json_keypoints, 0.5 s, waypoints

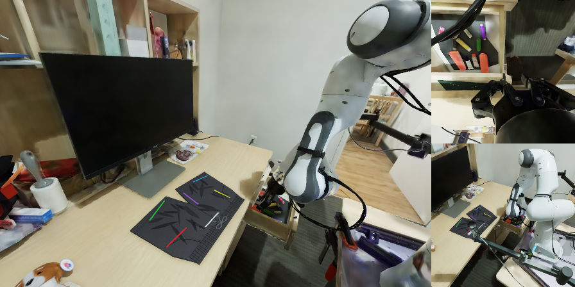R 402 -188 -33, 33 4 -94, -11 99 0, 47. Camera 277 390 526, 49 -75 -45, -82 -57 6
{"arm": {"points": [362.1, -192.6, 79.9, 405.4, -221.5, -33.4, 398.1, -154.4, -33.2]}}

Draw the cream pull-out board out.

{"arm": {"points": [373.8, -199.7, 62.5, 426.1, -229.5, -46.8, 420.1, -161.8, -46.9]}}
